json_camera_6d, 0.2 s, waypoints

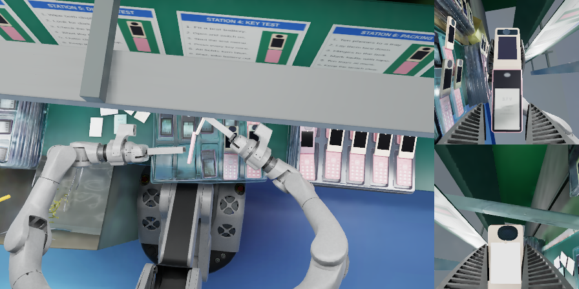R -30 -88 1145, -80 -60 -3, -1 -4 100, 51. L -124 18 1151, 100 -4 -4, -3 2 -100, 62. Camera 1328, 0 -15 -99
{"right": {"position": [-0.030, -0.088, 1.145], "rotation": [0.600, -0.799, -0.030, -0.007, -0.042, 0.999], "gripper": 0.051}, "left": {"position": [-0.124, 0.018, 1.151], "rotation": [-0.037, -0.999, -0.020, -0.034, 0.021, -0.999], "gripper": 0.062}}

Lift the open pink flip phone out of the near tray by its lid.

{"right": {"position": [-0.030, -0.088, 1.145], "rotation": [0.600, -0.800, -0.029, -0.009, -0.043, 0.999], "gripper": 0.043}, "left": {"position": [-0.114, 0.018, 1.150], "rotation": [-0.038, -0.999, -0.020, -0.039, 0.021, -0.999], "gripper": 0.062}}
